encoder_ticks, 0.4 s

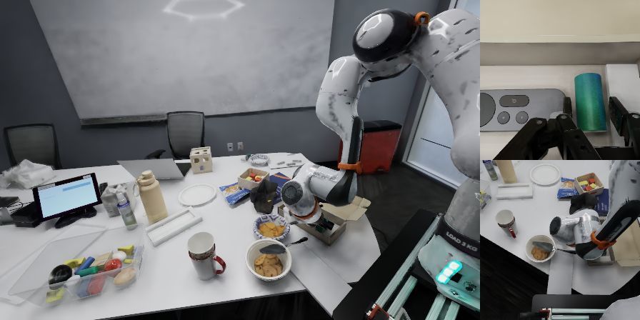R joints -18 44 31 -139 -91 120 -1, 362 -7 29, 7 -64 -76, -100 -10 -1, 43. Camera 12 584 626, 77 -48 -41, -56 -83 -7
1845,2546,2396,471,1012,3416,2038,43

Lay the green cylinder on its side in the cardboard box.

1842,2541,2396,469,1018,3419,2033,42
